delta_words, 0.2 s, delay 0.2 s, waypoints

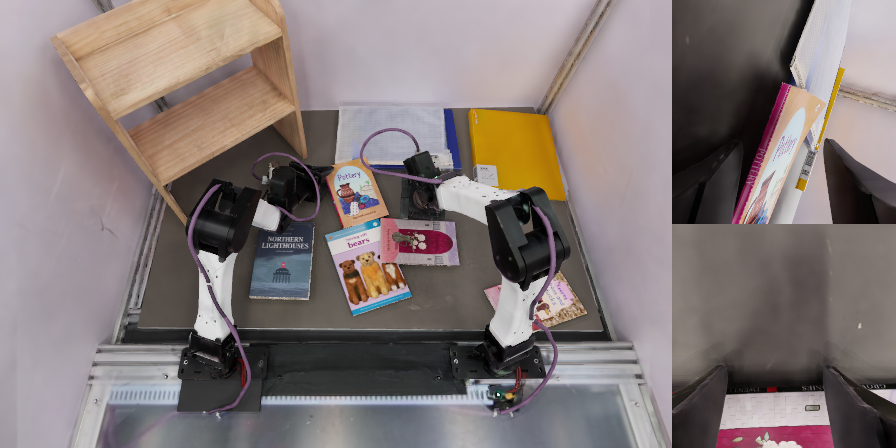R 185 937 544, 5 88 47, 100 0 -9, 59. L -63 924 663, 43 38 82, 16 -92 34, 49. Camera 954, -4 87 48, 100 4 0

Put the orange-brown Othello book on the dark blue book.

R left 10 up 4 near 70 tipnear 1 open 1 L right 6 up 12 away 11 tipaway 6 tipright 3 close 31
